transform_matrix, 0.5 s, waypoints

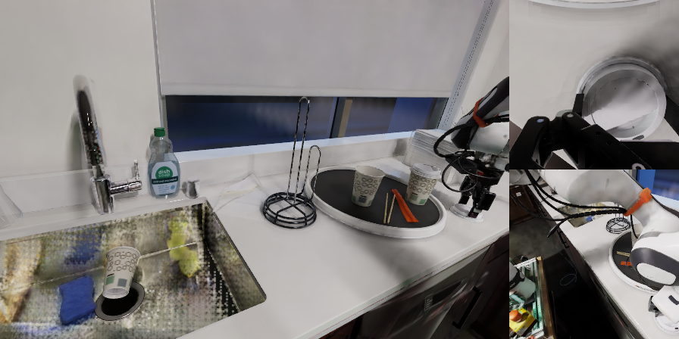R 520 -411 14, 1 1 -100, 78 -63 0, 74. Camera 112 534 421, 85 -34 -40, -34 -94 7
matrix: 0.630 0.777 0.007 0.520 0.777 -0.630 0.013 -0.411 0.015 -0.002 -1.000 0.014; gripper: 0.074

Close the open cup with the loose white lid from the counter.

matrix: 0.629 0.778 0.004 0.514 0.778 -0.629 0.006 -0.405 0.007 -0.001 -1.000 0.045; gripper: 0.058
